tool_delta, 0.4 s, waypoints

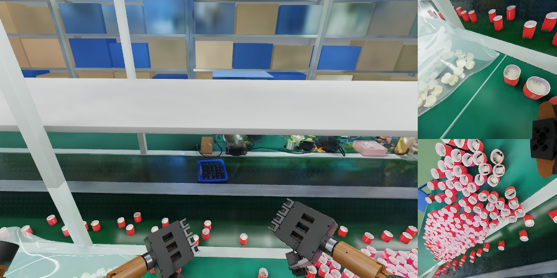R 283 618 424, 38 92 10, 0 10 -99, 48, tips -95 -75 147, -102 -123 154, -78 -141 150, -37 -90 43, -19 -109 35. L -119 710 430, -36 92 18, 24 -10 97, 47, tips -97 75 148, -102 124 155, -76 139 150, -37 91 43, -18 109 35. Base. Camera 751, 0 45 89, 100 -1 0

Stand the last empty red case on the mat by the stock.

R500500500500500500499t500500500i500500500m500500500r500500500l500500499 L536541465500499500499t500500500r499500499l500500500 B500500500
